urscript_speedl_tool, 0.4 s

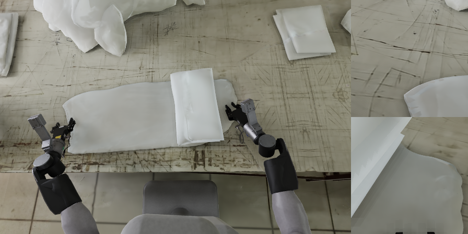R 233 952 368, -37 47 80, 91 1 42, 23. L -526 951 292, -20 58 79, 96 -5 28, 59. Camera 974, -2 95 32, 100 2 0

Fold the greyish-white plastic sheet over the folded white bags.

speedl(in_tool([-0.008, -0.001, 0.007, 0.00, 0.00, 0.00]), a=5) # right
rq_move(167) # right
speedl(in_tool([-0.007, 0.002, 0.006, -0.01, -0.01, -0.01]), a=5) # left
rq_move(191) # left
